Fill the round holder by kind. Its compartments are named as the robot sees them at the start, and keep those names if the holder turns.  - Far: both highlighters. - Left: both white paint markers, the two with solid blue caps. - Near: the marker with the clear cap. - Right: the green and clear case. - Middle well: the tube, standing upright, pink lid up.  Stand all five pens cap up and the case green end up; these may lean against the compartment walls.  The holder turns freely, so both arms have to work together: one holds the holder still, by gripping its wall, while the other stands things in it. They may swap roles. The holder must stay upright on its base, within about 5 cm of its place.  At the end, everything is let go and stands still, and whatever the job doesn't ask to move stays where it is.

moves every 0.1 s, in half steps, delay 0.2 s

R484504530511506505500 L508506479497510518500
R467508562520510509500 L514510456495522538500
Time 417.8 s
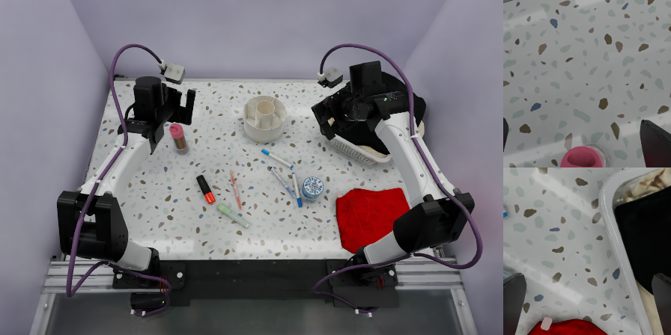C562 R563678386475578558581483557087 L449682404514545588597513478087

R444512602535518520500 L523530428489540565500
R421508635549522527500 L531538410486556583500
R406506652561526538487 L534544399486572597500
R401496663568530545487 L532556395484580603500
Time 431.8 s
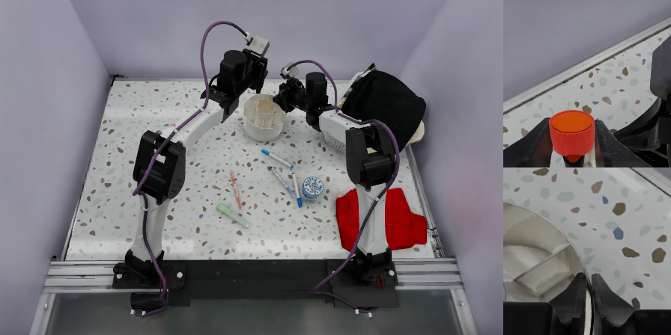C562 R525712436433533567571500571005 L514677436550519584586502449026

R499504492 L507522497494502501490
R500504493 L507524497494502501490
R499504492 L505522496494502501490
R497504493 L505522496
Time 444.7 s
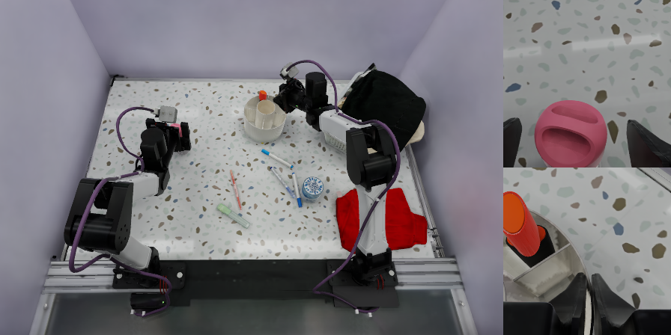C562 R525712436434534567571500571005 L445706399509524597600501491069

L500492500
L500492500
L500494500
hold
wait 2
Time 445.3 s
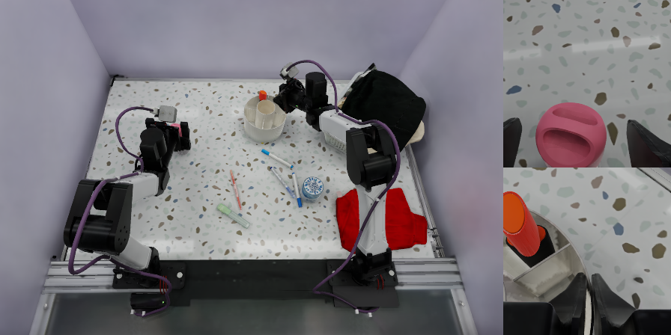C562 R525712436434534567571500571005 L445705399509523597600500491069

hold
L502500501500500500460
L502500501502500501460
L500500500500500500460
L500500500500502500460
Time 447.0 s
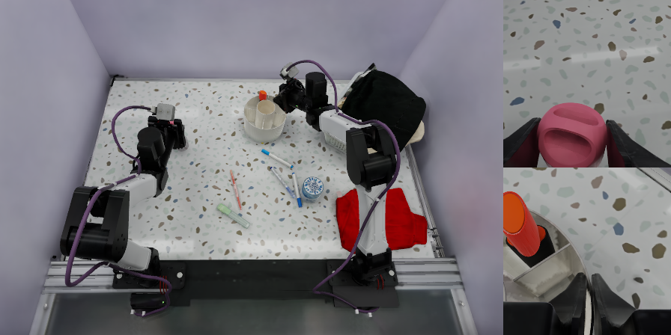C562 R525712436434534567571500571005 L446699398510519598599500489041

L657450536478584504490
L672458530472592505490
L670462518472592505490
L667456512473590503490
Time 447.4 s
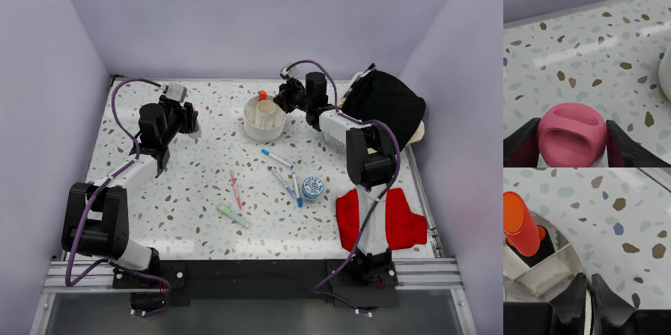C562 R525712436434534567571500571005 L461689406536522591593499464041

L660450509480586501490
L656448504484584499490
L649450499489580495490
L643450497495578494490
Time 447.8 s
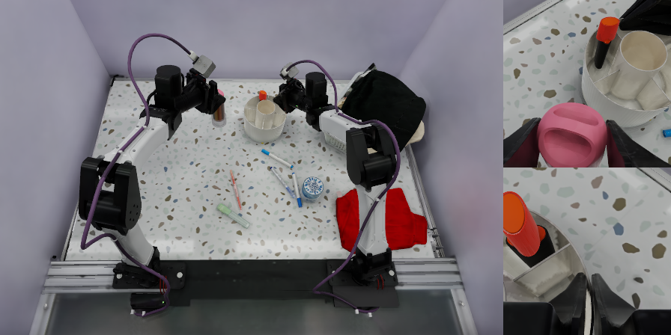C562 R525712436434534567571500571005 L483680413567530568573494432041

L637452496503572495490
L630452495511566495490
L616458491518558495490
L605464490522552493490
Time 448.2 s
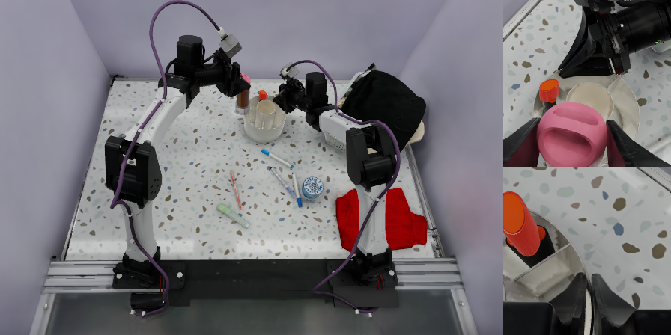C562 R525712436434534567571500571005 L504671419585528544548493412041

L580484487521540495490
L562496487521532495490
L535490481518520495490
L519470479517512493490
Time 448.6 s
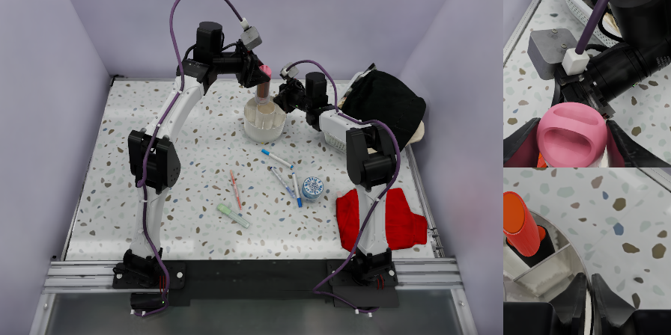C562 R525712436434534567571500571005 L517667421593523529529501404041

L513482485511510495490
L511500488504508498490
L512482486505508496490
L512480486505508496490
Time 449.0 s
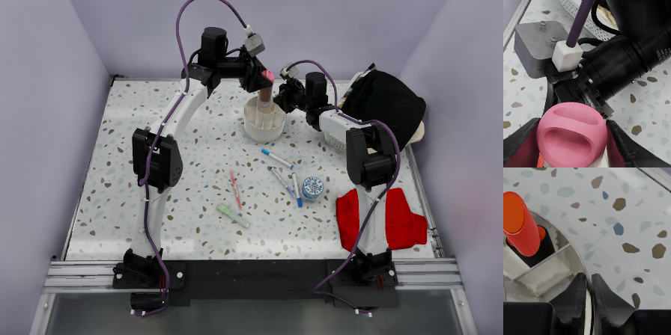C562 R525712436434534567571500571005 L519672421594523526527501404041

L512480486507508497490
L512480486507508497490
L512480486507508497490
L512480486505508496490
L511480488507508497490
L511482488507508497490
L508482491507506497490
L506484495504504498490
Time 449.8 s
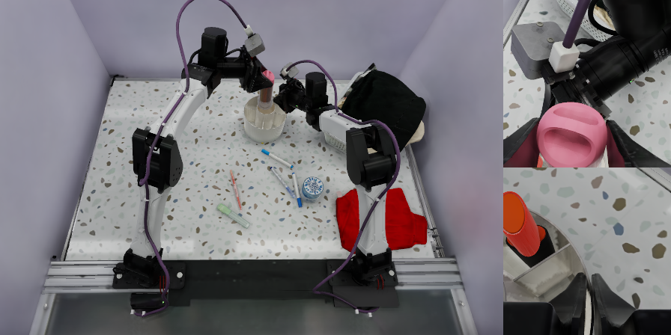C562 R525712436434534567571500571005 L520672421594523525525501403041

L501484498
L499486502
L498492503
hold
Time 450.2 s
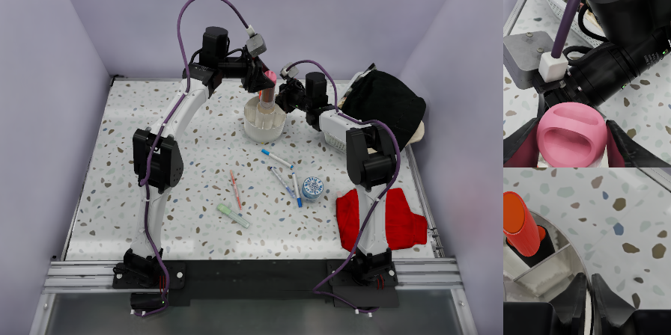C562 R525712436434534567571500571005 L521670419595521523523502403041

hold
L497506500
L497508500
L497508500
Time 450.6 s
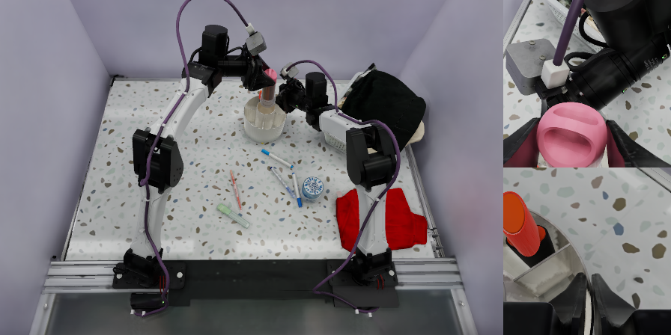C562 R525712436434534567571500571005 L521669419595520523523503403041

L497508500
L497508500
L497508500
L497508500
L500524503502498501490
L501542506506500502490
L499564509509498501490
L499562512514498500490
L500564514518498498490
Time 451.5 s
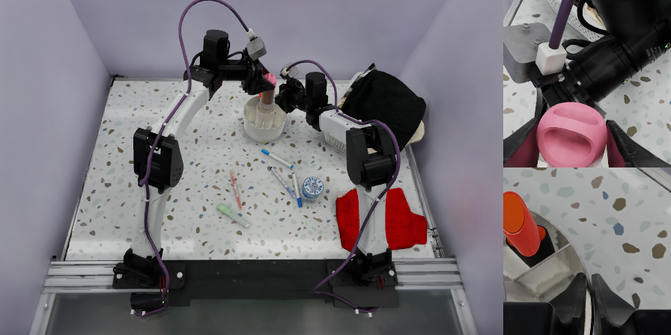C562 R525712436434534567571500571005 L521675419595522522522501403041

L499562516519498497490
L500552514519498494490
L500548514516498494490
L501536513511498495490
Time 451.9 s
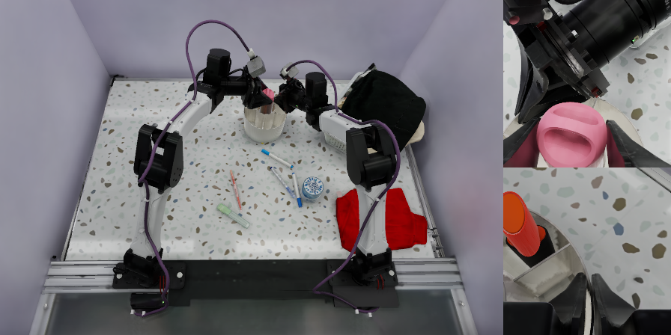C562 R525712436434534567571500571005 L521691419595524522522501402041

L502532511507498497490
L501528508501498498490
L499532504
L498530506
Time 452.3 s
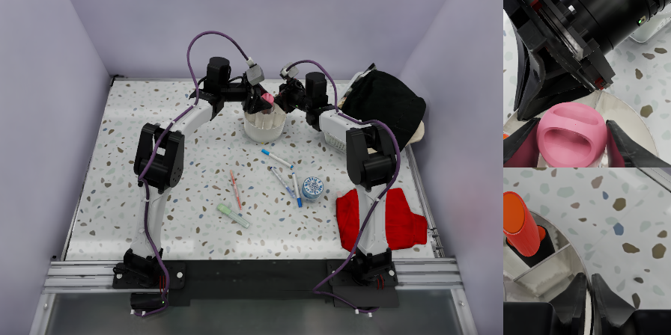C562 R525712436434534567571500571005 L521695419595521523522506403041

L498526506494498501490
L498522506
L499524504
L499524504
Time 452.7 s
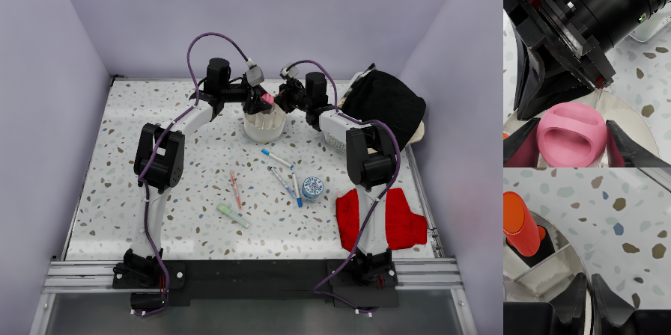C562 R525712436434534567571500571005 L521695419595521523522506403041

L499524504494498501490
L498522506
L499522504
L499520504
L500512503
hold
L500496503
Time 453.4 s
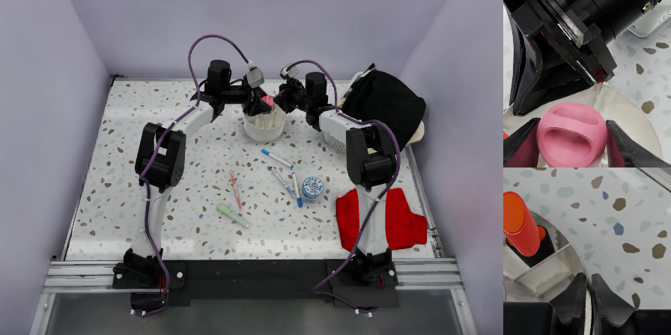C562 R525712436434534567571500571005 L521698419595522522522504403041

L500494503
L500494503
L500494503
L500496503
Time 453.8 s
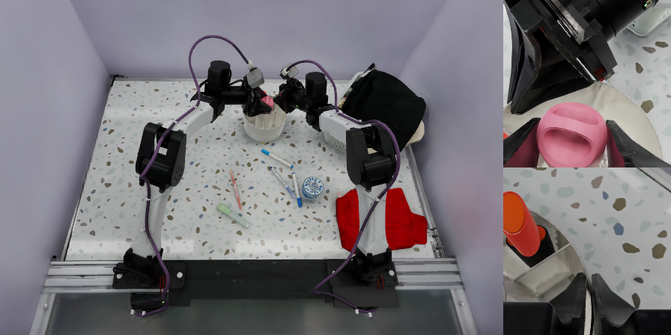C562 R525712436434534567571500571005 L521699419595522522522503403041

L499496502
L499496502
L499496502
hold
hold
L500496500502500501519
L500498500502500501519
L500496500502500501519
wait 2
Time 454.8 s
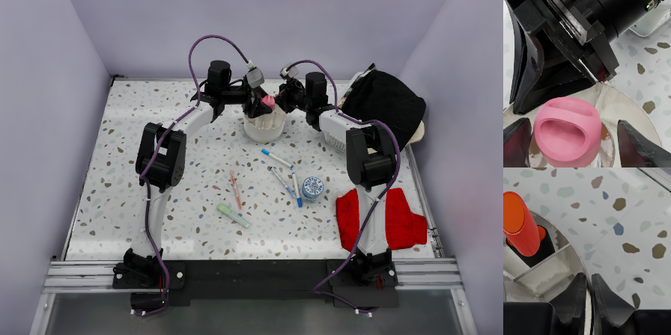C562 R525712436434534567571500571005 L521699420595522523523504403058

hold
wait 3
L493476500503500500500
L488452499508498499500
L480432498509496497500
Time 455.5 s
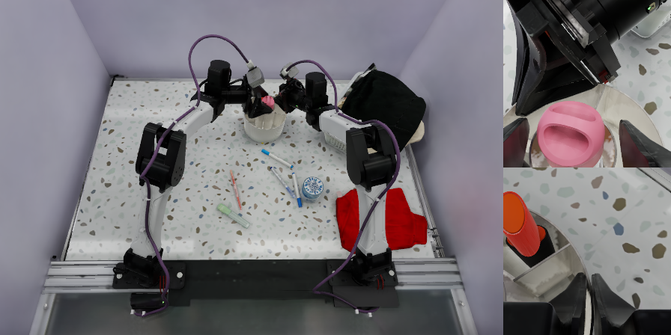C562 R525712436434534567571500571005 L521698420595522523523504403059

L471412497512492496500
R500500500500500500518 L452410491503484500500
R500500500500500500518 L438424488491474506500
R500500500500500500516 L411456487467454519494
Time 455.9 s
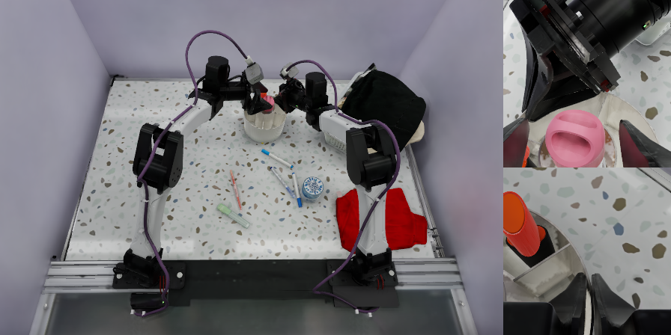C562 R525712436434534567571500571006 L520691420595520526524508403059

L394488487448436529494
R502476501505500503500 L371524479432416545469
R503452502509500504500 L352542468425404555473
R507428500514500505500 L365530467441412554476
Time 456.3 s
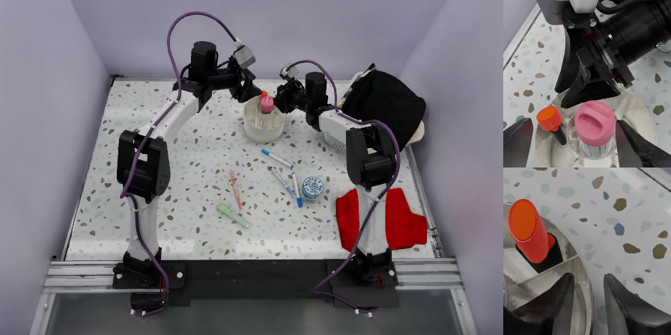C562 R525712436434534566571500571022 L508678420586528542543506410050

R511406498517500507500 L379512467456424550493
R520390489515504506500 L420512478472450534495
R528378481514506505500 L453516494482468519500
R538394463498510499500 L483524496488486506500
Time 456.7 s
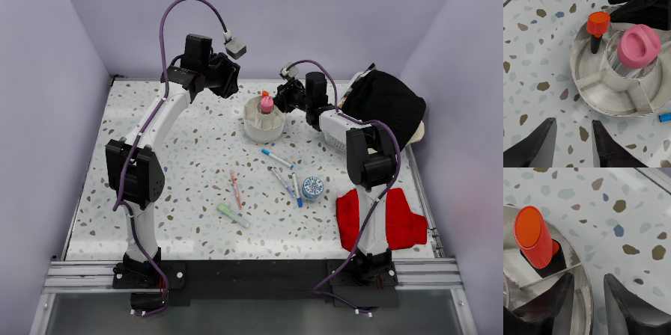C562 R525710436433533567571499571022 L491678418555557561573501432023

R545424446481514492500 L501526498491496499500
R550472408455520481500 L506522499493500495500
R554508374435524471500 L508522499493500495500
R543530344427522461505 L508522499493500495500
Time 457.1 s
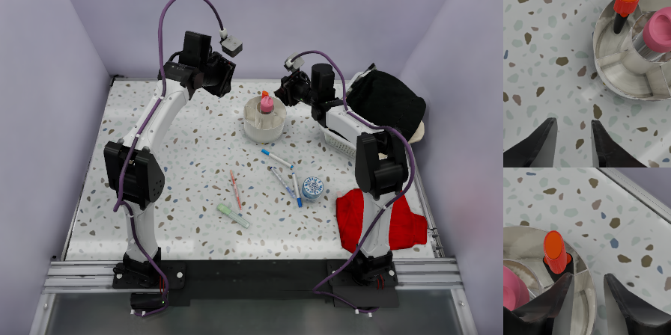C562 R527697431435533568572498569022 L486678418547562563578504438022

R520538321423516456505 L508522499493500495500
R485552314427506451509 L507522500493500495500
R467560316431500449506 L507522500493500495500
R452544328442494450509 L508522499495500497500
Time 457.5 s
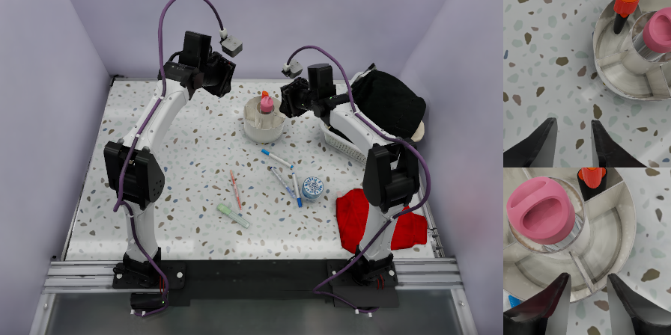C562 R529700412447562558577506564027 L486678418547562563578504438022

R447532334451492451506 L507522500
R442530342455490452509 L504518501
R442538345457488450506 L505506503
R440542348459488450509 L505502503
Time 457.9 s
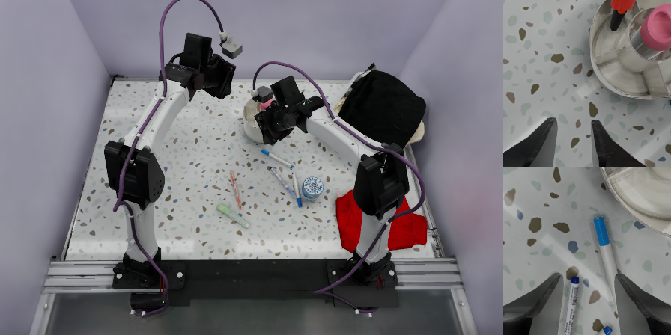C562 R516706387458584535571506570037 L487680417547563561578501438022

R439540350464490450506 L503504502
R436536358470492455505 L502504501
R432530363476492457500 L500504500
R439534377483496461500
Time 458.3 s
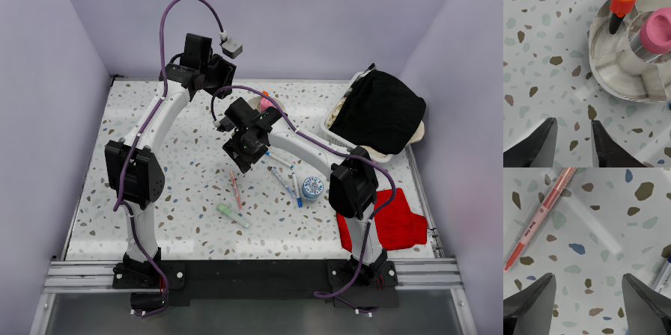C562 R499712364472595515562506578047 L487680418548562562578501438022

R446536392486498464500
R468540419490502469500
R483538447494502474500
R506530475497504481500
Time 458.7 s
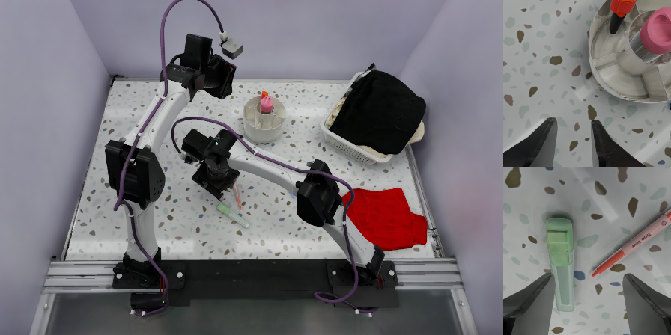C562 R482719345484599505555504583048 L487681418548562562578501438022

R513520492498504486500
R522508500498504489500
R525504503498504489500
R525502503498504489500
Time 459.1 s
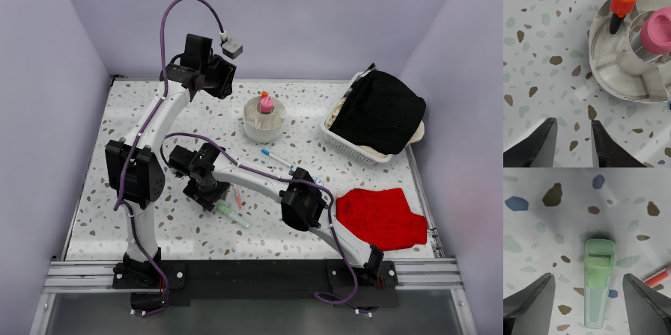C562 R478726340490599503554503584048 L487681418548562562578501438022

R525500503498504489500
R525500503498504489500
R525500503498504489500
R524498504500504490500
R525496503500504490500
R522496503499504492500
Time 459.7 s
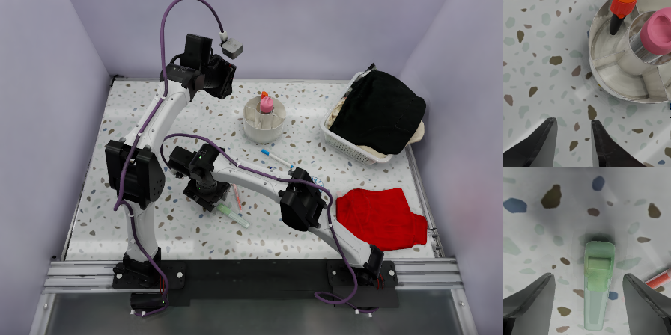C562 R478726339490600502554503584048 L487681418548562562578501438022

R518496503500504493500
R510496502
R504496505
R501498506
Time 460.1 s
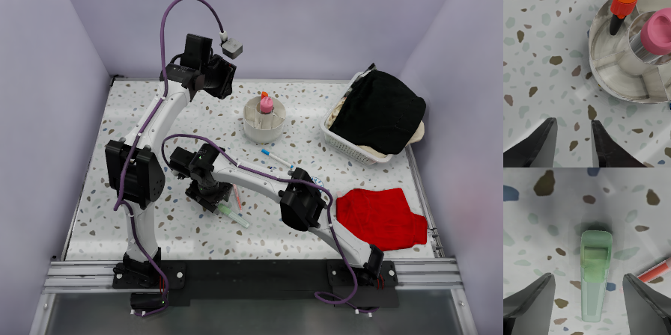C562 R481726339494600502554502584048 L487681418548562562578501438022

hold
hold
hold
hold
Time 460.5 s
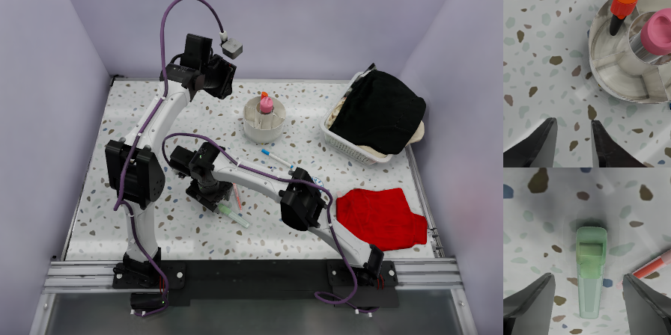C562 R481725340495600502555501583048 L487681418548562562578501438022

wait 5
R500518503498500499500
R500534507498500496500
R501544506497500493500
R498550503496500492500
R493538503
R489524505
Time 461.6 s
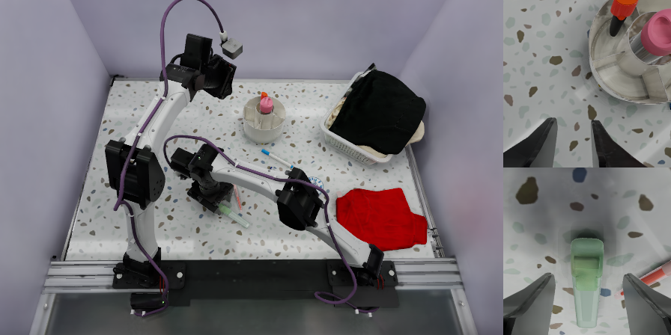C562 R482731340499600500556500583048 L487681418548562562578501438022

R494514501500500500500
R498522499498498499500
R501522498
R502524497498498496500
R501522498498500496460
R498518499498498499460
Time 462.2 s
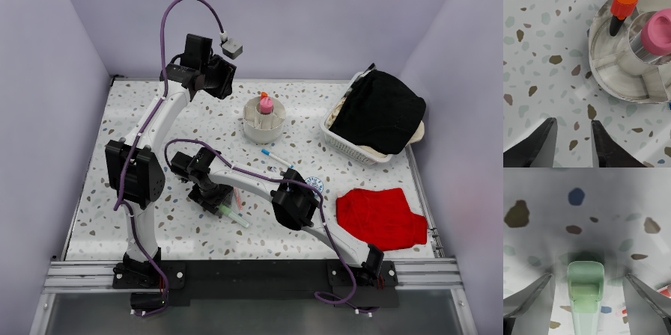C562 R482734340501600499556500583048 L487681418548563561578501438022

R499518502500498497464
R498518499498498499479
R494500501500498503479
R492482501503498507479
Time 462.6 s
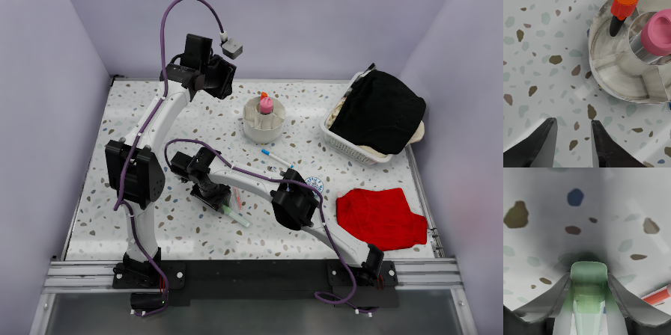C562 R482734340501600499556500583022 L487681418548563561578501438022

R491462506504498512490
R490442510506498516490
R500422517506498523490 L507500505501502498500
R507402525505498528490 L511500508
R526394543501492540490 L525514517500504493500
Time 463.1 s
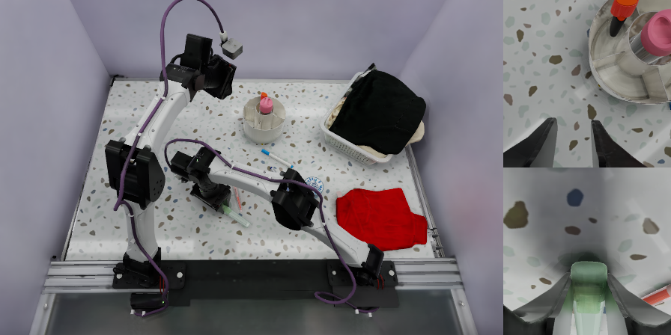C562 R482734340501600499556500583022 L487681418548563561578501438022

R532396559497486549490 L537528528500506490500
R556412573498480562490 L558548550503510485500
R565420585502476570490 L571554569508512479500
R573416597518478576490 L584546583516512477500
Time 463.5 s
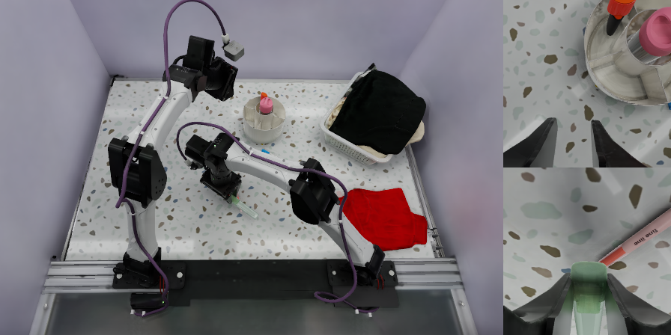C562 R490724346490599498557507582022 L489685419549564559577499437022

R564400611533480579490 L588532591522512476500
R552380624551482577490 L575514584528506488500
R544366633563484571490 L563504578530500499500
R534358636570484564490 L543502557524496507500
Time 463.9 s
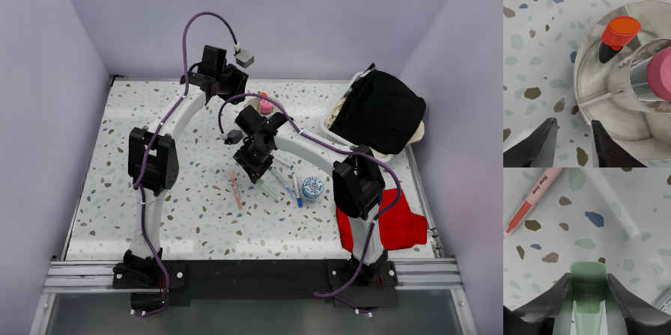C562 R509716361465594501555520581022 L499700428556561556574495433022

R533354635575484557490 L526502547520492514500
R530350638581480552490 L512506532513494509500
R529346640588480549490 L501508523507496505500
R519352647585482549490 L495510514
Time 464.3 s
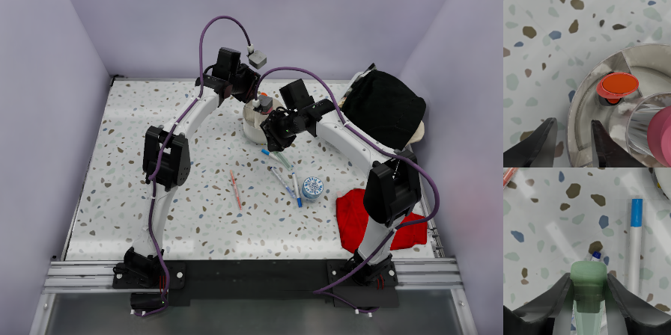C562 R520701383443578526553510584022 L507703434555558560573501432022

R509356652581484552490 L492508511502498501500
R491356650571488562490 L492504511
R477356652563490571490 L492504511
R458362637546488581490 L492504511
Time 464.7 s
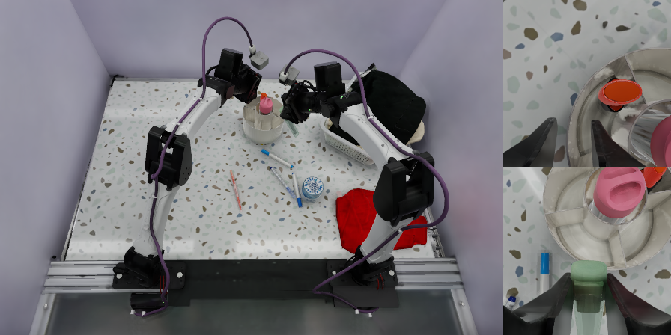C562 R529687405431554548553494584022 L507704434554559560574502432022

R448360617533484586490 L492504511
R450380579527482573490 L492504511
R456404550523482558490 L492504511
R471442514520484534490 L495504511
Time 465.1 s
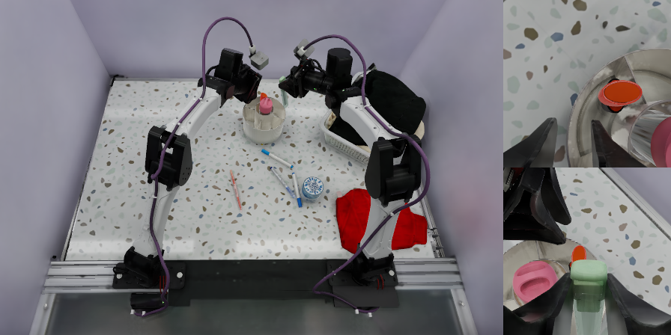C562 R527679427420522556557501582022 L507704434554559560574502432022

R480466501520488516490 L497500508
R489472492518492505490 L499494509
R492478490513494502490 L500488507
R492484490510494500490 L500486507
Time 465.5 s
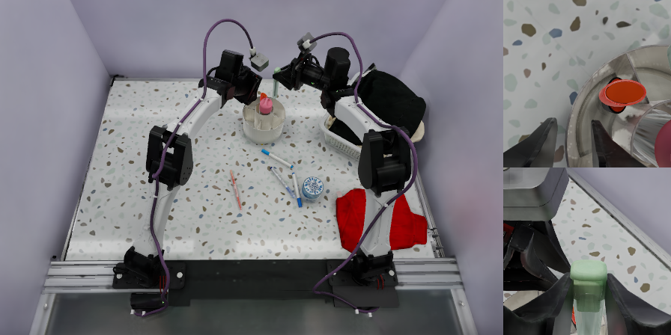C562 R523677433416508554554508584022 L507706434554560559573501432022

R492484490510494500490 L499492504
R492484490510494500490 L498496503
R494484491510494500490
R494482491510494500490
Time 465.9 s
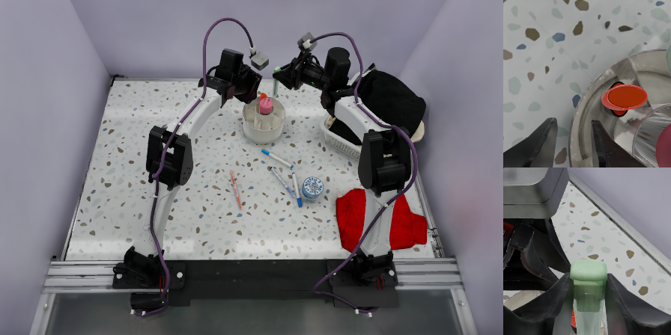C562 R523677433416508554554508584022 L507705435554559560574502432022

R494484491510494500490
R494484491510494500490
R496484492509496501490
R497484493509498501490
R499484494507498500490
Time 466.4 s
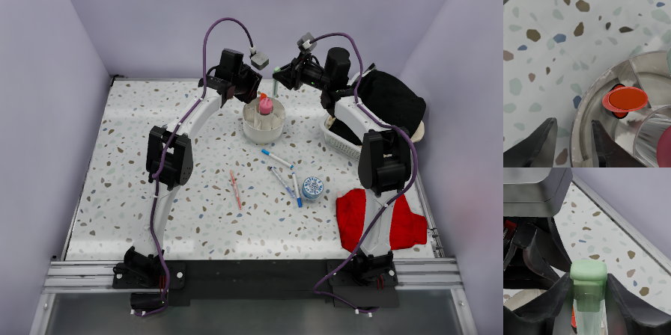C562 R523677432415507553553507584022 L507705435554559561574503432022

R500482497506500502490
R501480498
R501482498
R501486498
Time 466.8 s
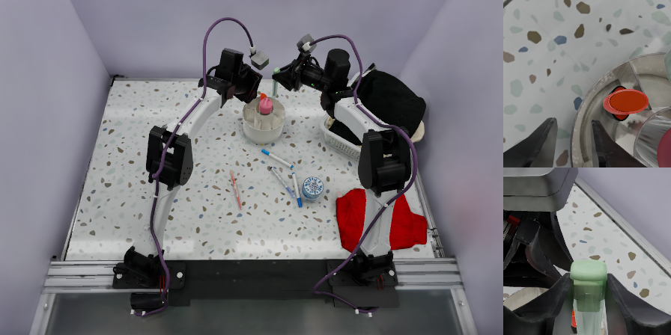C562 R523677432415506552552505585022 L507705435554558561574503432022

R502488497
R502490497
R501492498
R500496500
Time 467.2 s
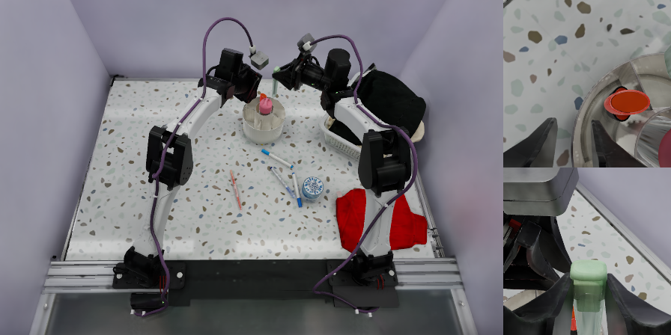C562 R523676432415505552552504585022 L507705436554558561574503432022

hold
hold
hold
hold
